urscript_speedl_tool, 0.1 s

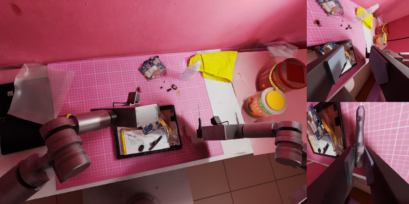R 297 686 70, -42 91 4, 90 41 10, 15. L 86 570 125, 70 65 29, 70 -71 -11, 41. Camera 743, 16 95 25, 99 -17 0

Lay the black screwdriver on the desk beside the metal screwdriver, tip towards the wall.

speedl(in_tool([-0.083, 0.438, -0.093, -1.19, -0.26, -0.28]), a=5) # right
rq_move(255) # right
speedl(in_tool([0.000, 0.000, 0.000, 0.00, 0.00, 0.00]), a=5) # left
rq_move(127) # left
